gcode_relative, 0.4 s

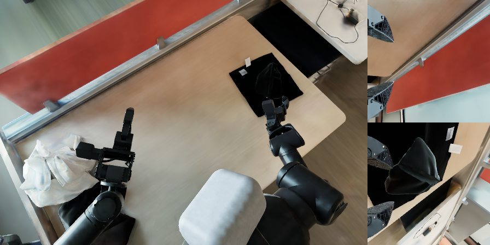R 308 -667 67, 50 -77 -39, -52 -63 58, 59. L 536 23 352, 74 -53 -42, 17 -45 88, 73. Camera 160 47 1130, 29 -20 -94, -58 -81 0

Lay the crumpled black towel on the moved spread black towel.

T1 G91 G1 X-43.1 Y35.6 Z46.8 A0.0 B-0.5 C0.2 S92.3
T2 G91 G1 X0.0 Y0.0 Z0.0 A0.0 B0.0 C0.0 S73.5
